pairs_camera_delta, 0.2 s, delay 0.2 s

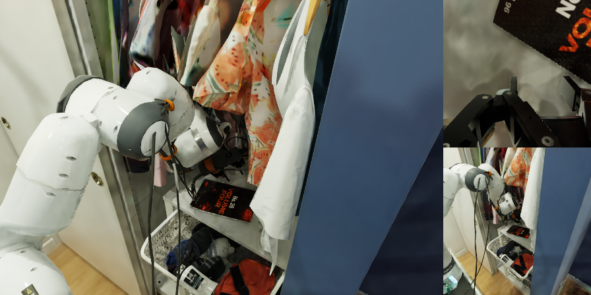R 48 99 1230, 47 63 61, -87 44 21, 52. Camera 900, 0 -77 -64

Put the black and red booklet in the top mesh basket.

position x=+6 y=-5 z=+7 rotation rx=-0.4 ry=+0.5 rz=+3.7
